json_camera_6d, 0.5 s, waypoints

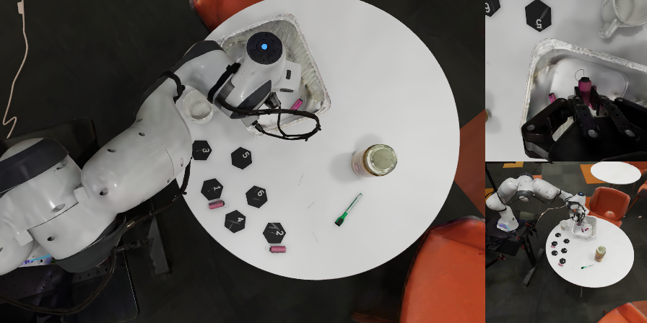R 50 -184 1073, 2 9 100, -60 -80 8, 19. Camera 1207, 0 -9 -100
{"arm": {"position": [0.050, -0.184, 1.073], "rotation": [-0.801, 0.598, -0.038, -0.599, -0.797, 0.084], "gripper": 0.019}}

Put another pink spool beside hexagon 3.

{"arm": {"position": [-0.053, -0.076, 1.059], "rotation": [-0.965, 0.261, -0.021, -0.262, -0.961, 0.091], "gripper": 0.000}}
